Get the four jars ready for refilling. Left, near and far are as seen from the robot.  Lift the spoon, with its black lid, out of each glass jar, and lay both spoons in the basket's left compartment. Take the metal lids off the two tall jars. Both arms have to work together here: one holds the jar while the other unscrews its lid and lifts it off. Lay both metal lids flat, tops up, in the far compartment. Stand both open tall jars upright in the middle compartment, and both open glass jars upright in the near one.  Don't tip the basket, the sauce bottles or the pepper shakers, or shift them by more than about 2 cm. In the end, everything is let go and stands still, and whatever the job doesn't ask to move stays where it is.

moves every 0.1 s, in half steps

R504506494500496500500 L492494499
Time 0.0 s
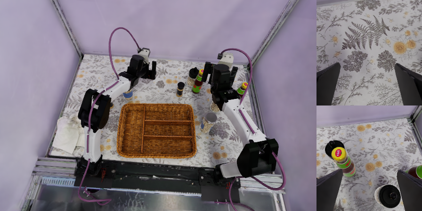C560 R576682399528535589596494472085 L492713431538548579592487464086

R507512487500494502500 L482488497498500502500
R518528471500486502490 L459472491494498504500
R531526458504480504490 L439454486492498507500
R529502464510480503493 L439444488496498506500
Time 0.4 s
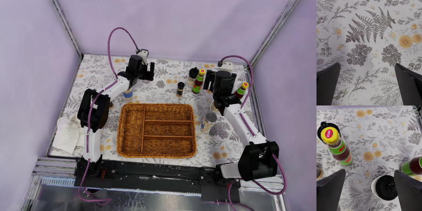C560 R580692394524542588597493477076 L487716430535554577593487467086

R526490468516476505489 L433420487500498506500
R518492471518470505490 L435404483502500504500
R519512464514468505493 L434404481500502504500
R523518462512466503490 L424408478498502506500
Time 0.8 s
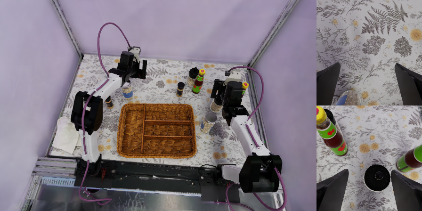C560 R586698386514542590599497486065 L476711428531559575595489470086

R518512469514464503490 L418414478498502506500
R512506473516464503493 L424422474498502506500
R503502486516468501500 L425430467498504506500
R496498500516472501500 L425434465498504506500
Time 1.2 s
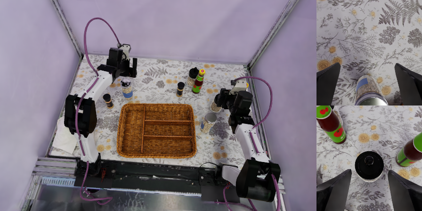C560 R590704380502542591600501497057 L463706424526564572596491473086

R493494511516476499500 L427438465498504506500
R495496516514482499500 L423448462499504508500
R498502522512488497500 L421458458497504508500
R500508524510490497500 L422468454497504508500
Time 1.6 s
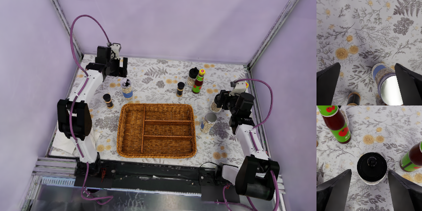C560 R589706381496539592600502504057 L452702421523567571597493475086

R500506526508492497500 L420478450494504506500
R500502526510494497500 L418486446492504507500
R502498528510496497500 L420488448490504507500
R502496526510496497500 L420488448490504507500
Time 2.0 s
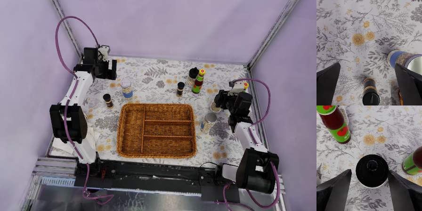C560 R589710384494540592600502505057 L436702415518571568598496478086

R500494524510496497500 L424488447490504507500
R500492522510498497500 L430490449492504507500
R497488518510496497500 L453488457494506504500
R499486518510498497500 L463488463496506504500
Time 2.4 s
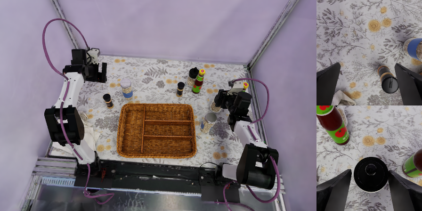C560 R589711386494540592600502505057 L425702410514575565598498481086

R499488516510498497500 L472486468496508502500
R499488516508498497500 L472486470498508502500
R499488514508498497500 L470484470498506502500
R499488512508498497500 L476480476
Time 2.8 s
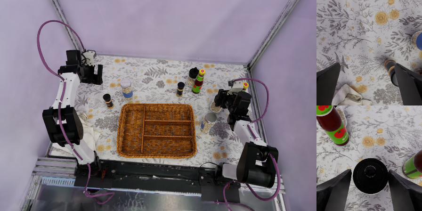C560 R589712387494539592600502505057 L419704407513578562598499481086

R499486514508498497500 L486480477
R499486512508498497500 L495478482502506500500
R499488512508498497500 L495478482
R499486512508498497500 L493480482
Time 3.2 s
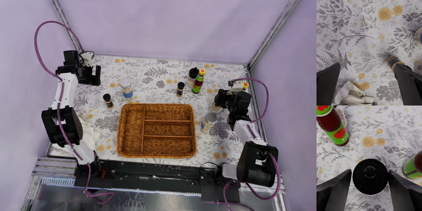C560 R589712387494539592600502505057 L417704405513578561598499480086

R499488514508498497500 L489478483502504500500
R499490512506498498500 L487478483
R499492508 L495478484
R496490506 L501476488504504500500
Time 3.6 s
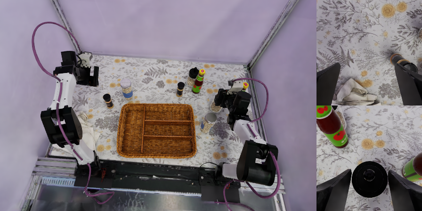C560 R590712388494538592600502505057 L415704404512579560598499481086

R496490506 L505476490504506500500
R496490506 L505476492506506500500
R498490504 L505474492506506500500
R498492504 L505474492506504500500
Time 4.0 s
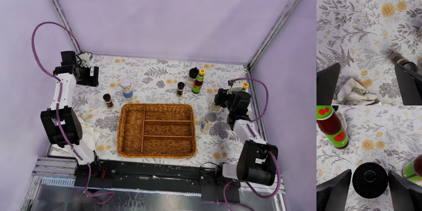C560 R589711388494537593600501506057 L415703404512579560598500480086

R500492504 L504478494506504500500
R500494504 L504486496
R500494502
R500494502 L500506500
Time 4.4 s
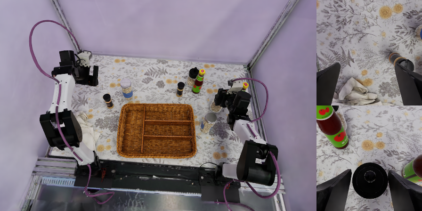C560 R589711388494537593600501506057 L415700403514577562598500478086

R500494502 L498506500
R500494502 L498506500
R500494502 L498506500
L500506500
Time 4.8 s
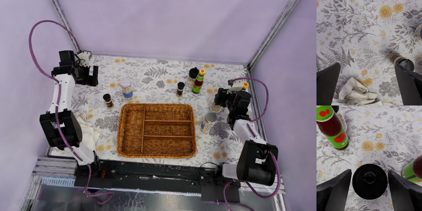C560 R589711389494536593600501506057 L415700403514577562598500478086

L500506500
L500506500
L500506500
L500506500
L500504502
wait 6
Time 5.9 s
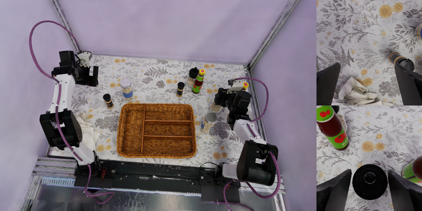C560 R589711389494536593600501506057 L415701403514578562598500478086

hold
hold
hold
hold
hold
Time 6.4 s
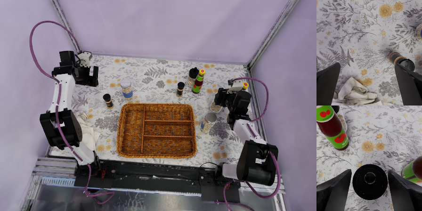C560 R589711389494536593600501506057 L415701403514578561598500478086

R500502500500500500460
R500502500500500500460
R500502500500500500460
R500500500500500500481
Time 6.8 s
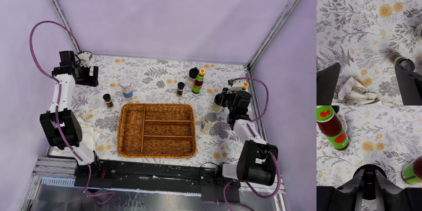C560 R589711389494536593600501506015 L415701403514578561598500478086

R500502500500500500486
R500502500500500500486
R500502500500500500486
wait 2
R500498500
R500494500
R500478500
R500462500
R500432500
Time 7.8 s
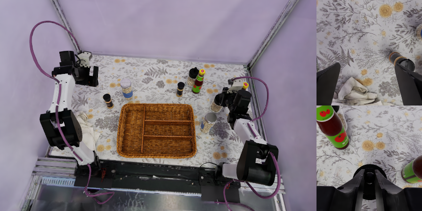C560 R589710389494539592600501506015 L415701403514578561598500478086

R500404500
R500376502508500497490
R500374496506500500490
R499400488
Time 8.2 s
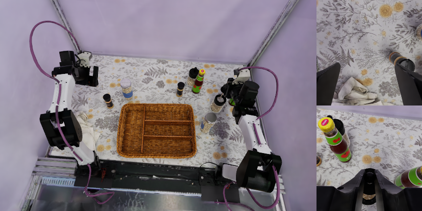C560 R590690391494532595600499506015 L415701403514578561598500479086

R497422484490500503490
R491436483484502503490
R487438481482502503490
R458464479472502504490
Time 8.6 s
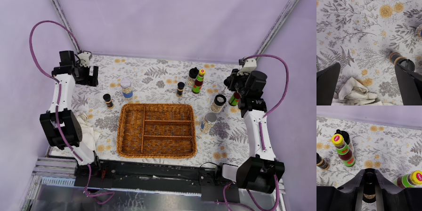C560 R588674391493532594600500508015 L415701403514578561598500479086

R434494479460504507490
R418532478447506510490
R420558476439510511490
R444564474444514508490
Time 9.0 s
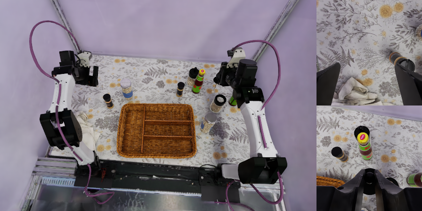C560 R574670390486544589599504513015 L415701403514578561598500479086

R447560468446516506490
R445552466450516506490
R446542472456514505490
R440544472458512505490
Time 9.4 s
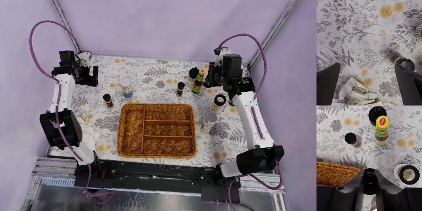C560 R560676388484563576599511511015 L415701403514578561598500479086

R440548470456512505490
R442546470458512505490
R436546471460512505490
R436548469462512505490
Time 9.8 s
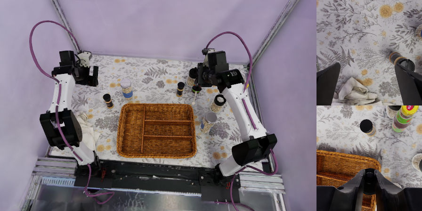C560 R548680385481574565598517510015 L415701403514578561598500479086

R436546469464510505490
R434546469464510505490
R434546471464510505490
R432546471466508505490
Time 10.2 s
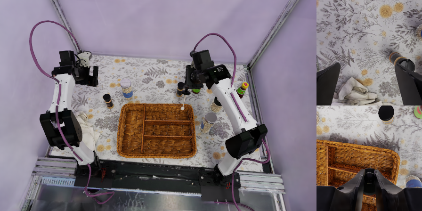C560 R535685383477581554597522507015 L415701403514578561598500479086

R430548471466506505490
R428548469468506504490
R428546469468506506490
R426546469471506508490
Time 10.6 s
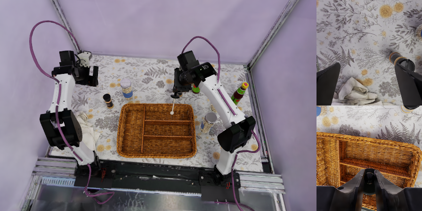C560 R524690381475586545597526505015 L415701403514578561598500479086

R424546470473504508490
R426546471475504508490
R422546474477504508490
R422548474479504508490
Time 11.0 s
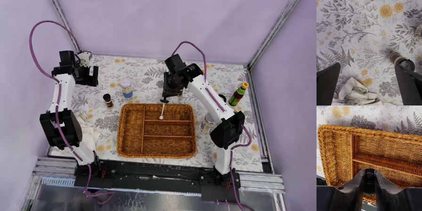C560 R510696377470589535595531504015 L415701403514578561598500479086

R422546478481504509490
R420548480483504509490
R417546484485506511490
R417544488487506511490
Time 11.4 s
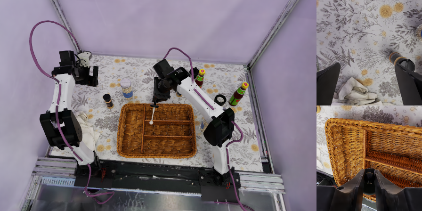C560 R498703374465590528593536502015 L415701403514578561598500479086

R415544488489506513490
R415544488489504513490
R417542488489504513490
R415544490489504511490
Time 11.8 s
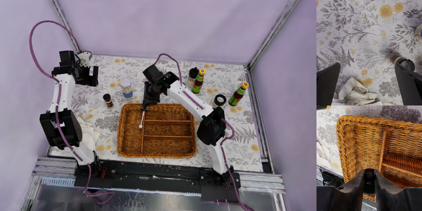C560 R485709372460588524591541500015 L415701403514578561598500479086

R413546488489504511490
R417546488489504511490
R423554486487502511490
R429562487483500509490
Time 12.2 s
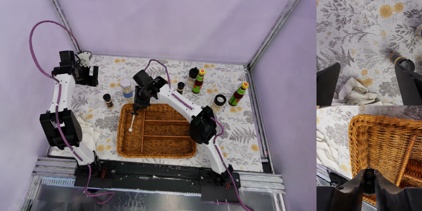C560 R472716370455587520589546499015 L415701403514578561598500479086

R447552492484500507490
R464558495482498505490
R481558493482498503490
R487552493484496503490
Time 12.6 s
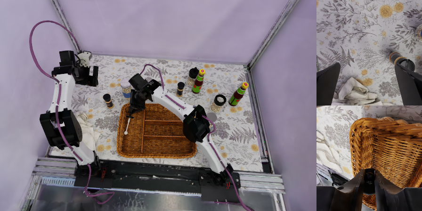C560 R467724369453587513588548498015 L415701403514578561598500479086

R492546497486496501490
R496542496486496501490
R500538496488496499490
R504534496488496499490
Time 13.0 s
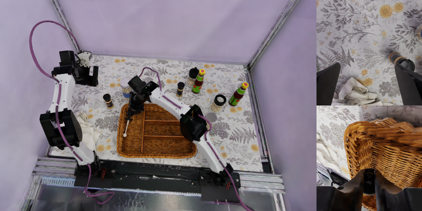C560 R464730368451587507587549497015 L415701403514578561598500479086

R506532500490496499490
R508530499490498499490
R510532501490498497490
R512532503492498497490
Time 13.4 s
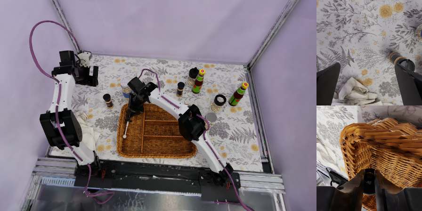C560 R463732367450587504587550498015 L415701403514578561598500479086

R512528505492498497490
R516524503494500496490
R516518505494500496490
R516514505496500496490
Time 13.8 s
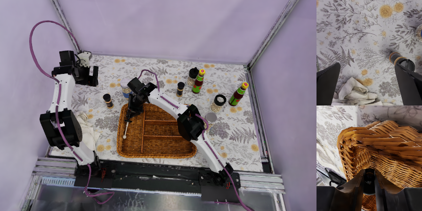C560 R463734367450587502587550498015 L415701403513578561598500479086

R516514505496500496490
R518516505496502496490
R516514505494502496490
R514514501494502494490
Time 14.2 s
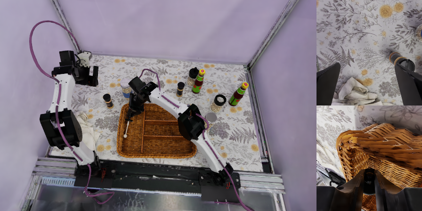C560 R464734368450586502586550497015 L415701403513578561598500479086

R510514495496500494490
R503510492
R500498494
R496492496
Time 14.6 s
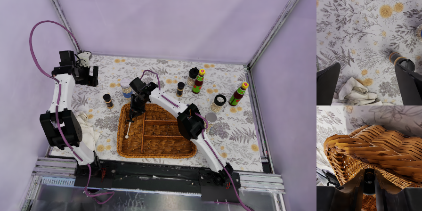C560 R466736368452588500588548496015 L415701403513578561598500479086

R496492496
R494492498
R496494498
R496494500
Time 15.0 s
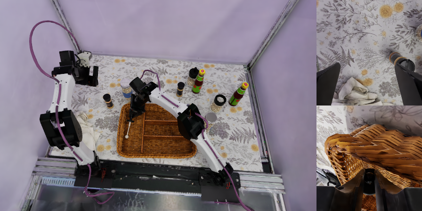C560 R466736368452588500588548496015 L415701403513578561598500479086

R498496502
R498496502
R498496502
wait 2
R500498502500500500520
R500498502500500500520
R500498500500500500518
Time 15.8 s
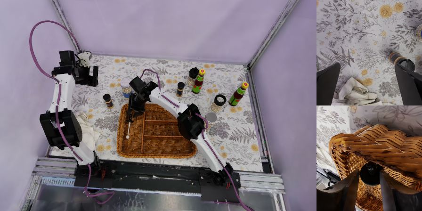C560 R465735369451587501587549496032 L415701403513578561598500479086

R502504498
R504506498
R504506498
R504506498
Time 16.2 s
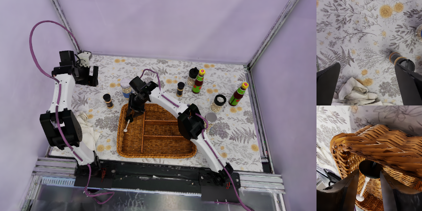C560 R465735369451587501587549496033 L415701403513578561598500479086

R504496498502502500500
R502486498
R506460500510506499500
R506428504516510499500
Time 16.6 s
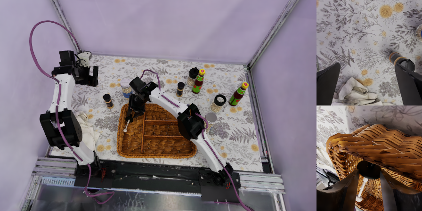C560 R466735368452588501588548496033 L415701403513578561598500479086

R529406510524512498500
R545388515528512498500
R567398517526510496500
R580416528526508496500
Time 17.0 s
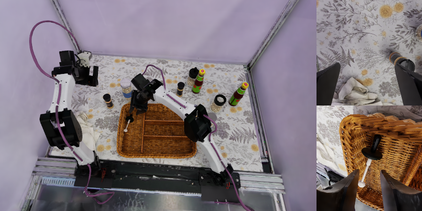C560 R471723368454588511589546498033 L415701403513578561598500479086

R584448530522506494500
R597468537519506491494
R597470543520506493494
R591464539522502494495
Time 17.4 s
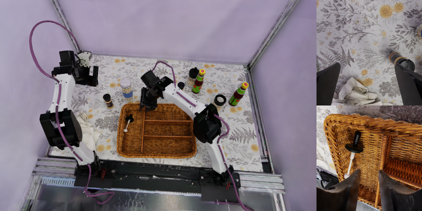C560 R485721370459590515591541498028 L415701403513578561598500479086

R591454537524500496500
R591450537526500496500
R587452538526500496500
R591458537526500494495
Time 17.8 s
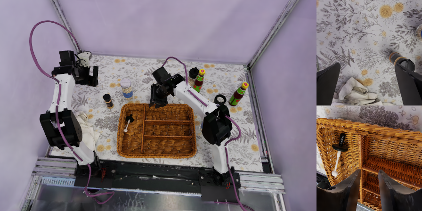C560 R498716374462590522592539501027 L415701403513578561598500479086

R593462537525500492494
R591466533523500492500
R593466535523500492500
R595466535526498494500
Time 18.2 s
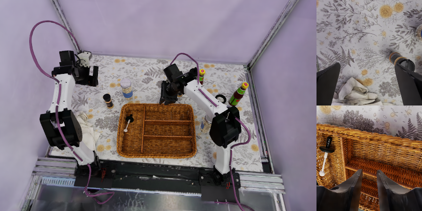C560 R509714377465590527594535503022 L415701403513578561598500479086

R593468533524498494500
R595470535525498492495
R593468537525498492495
R591472533525498492500
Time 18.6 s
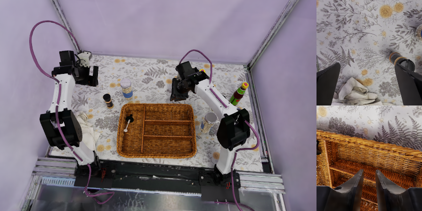C560 R524711381469589534595531506018 L415701403513578561598500479086

R593476533525498492500
R595478535525496492500
R591478535525496492500
R593478537525496492494
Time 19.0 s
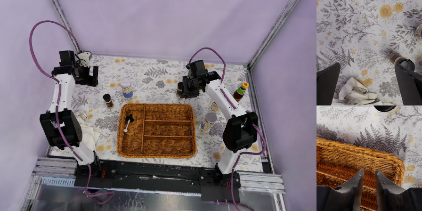C560 R538710385472587540596527508017 L415701403513578561598500479086

R593480535525496492494
R589480534525496492495
R589478534526494494500
R589478534526492494500
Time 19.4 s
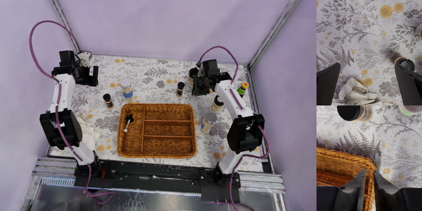C560 R553710389477586546597521510012 L415701403513578561598500479086

R583476532526492496500
R583478534526492496500
R581480536528490496500
R573480535528490498500
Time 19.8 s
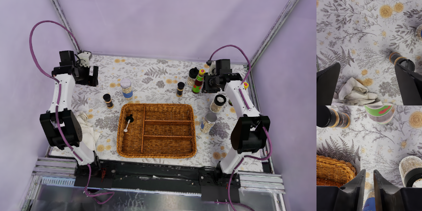C560 R566710393479583552598517513012 L415701403513578561598500479086

R572486545528490498495
R568490553530488498495
R550490552526488498500
R545506565526488498500
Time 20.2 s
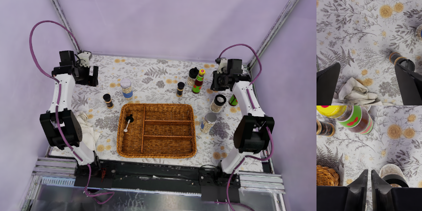C560 R577708398479578559598514517005 L415701403513578561598500479086

R538524575524488500500
R530524574522488500500
R526524582524490502500
R521516593526490502500
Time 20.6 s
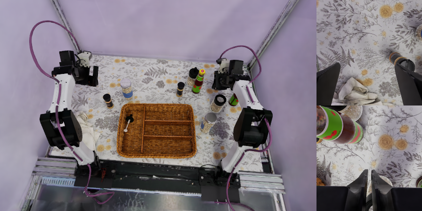C560 R581716405477576561597512521005 L415701403513578561598500479086

R517508597530490502500
R514516603530488504500
R511524599531486506500
R508516588527486506500
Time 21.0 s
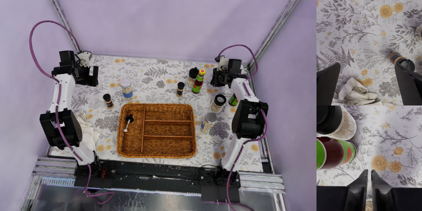C560 R582723417473571566596512526005 L415701403513578561598500479086

R500520582527480508500
R494520577527474510500
R481522568527466514500
R476528556525462516500
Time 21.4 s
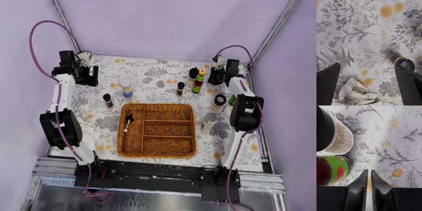C560 R581730426463565566592514537005 L415701403513578561598500479086

R481516538519468515500
R480508532519468515500
R480500530519470515500
R482500527517472515500
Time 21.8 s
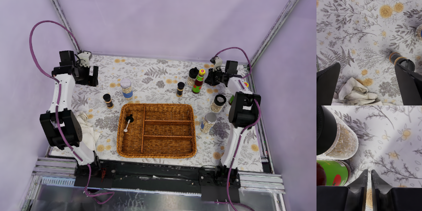C560 R578734429451560563585517550005 L415701403513578561598500479086

R484506521515476513500
R487508517511478511500
R489506515511480511500
R491502515511482511500
